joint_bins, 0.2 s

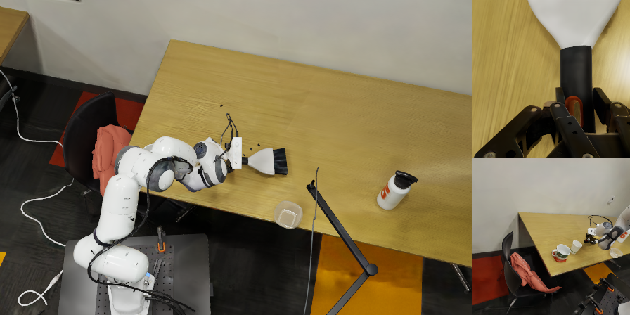R joints -21 46 -25 -114 -38 190 -77, 519 -450 79, 28 -44 -85, -93 8 -35, 36. Camera -403 -391 1928, 45 -3 -89, -7 -100 0

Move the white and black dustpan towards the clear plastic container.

136 138 121 131 133 134 129 0
